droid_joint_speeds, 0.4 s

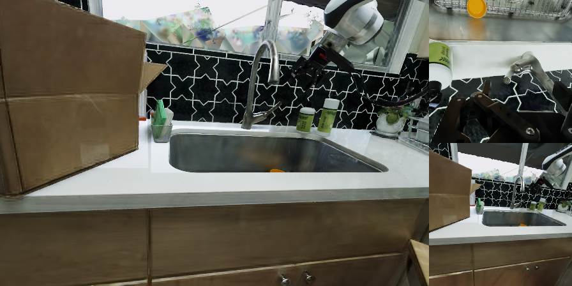R joints -16 21 -28 -87 34 125 -15, 433 621 466, 3 47 -88, -76 58 29, 88. Camera -517 424 489, 81 49 -32, 54 -83 10

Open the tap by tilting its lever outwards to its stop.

done
